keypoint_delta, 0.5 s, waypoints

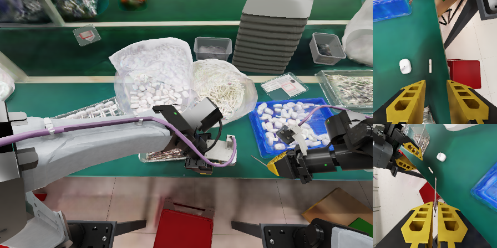R 233 460 119, -70 71 7, 61 55 56, 4. L 65 497 141, 47 87 -14, -19 -5 -98, 34. Camera 546, -1 88 48, 100 2 0

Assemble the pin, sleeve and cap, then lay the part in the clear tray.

R509492510488484485477480484 L515513504510498513508494505
